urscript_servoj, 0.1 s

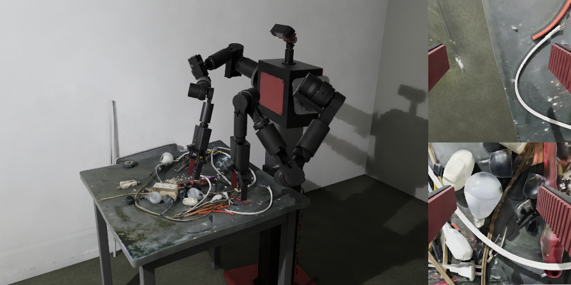R joints -1 103 34 -38 55 80 68, 458 158 94, 28 14 -95, 6 -99 -13, 74. L joints 50 72 -95 -113 -49 142 -49, 372 453 132, -1 -3 -100, -3 -100 3, 86. Camera 939 1739 850, -32 -88 -34, -94 34 0
servoj([-0.0242, 1.7899, 0.5923, -0.6587, 0.9533, 1.3978, 1.1849]) # right
rq_move(35) # right
servoj([0.8800, 1.2635, -1.6634, -1.9705, -0.8567, 2.4706, -0.8604]) # left
rq_move(0) # left

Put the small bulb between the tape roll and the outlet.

servoj([-0.0035, 1.8291, 0.5555, -0.6604, 0.9686, 1.3808, 1.1875]) # right
rq_move(30) # right
